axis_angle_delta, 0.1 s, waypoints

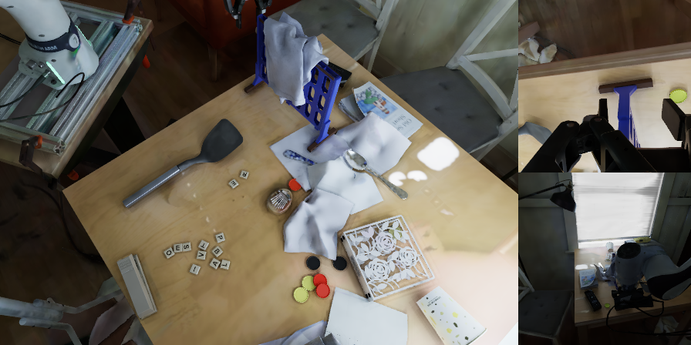R 474 190 160, 8 -28 -96, 72 68 -14, 56. Camera 727 -548 820, -13 43 -89, 96 29 0

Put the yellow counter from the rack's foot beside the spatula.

position: 6.7 2.0 -5.0; rotation: -0.15 -0.23 -0.96 25.2; gripper: 5.6
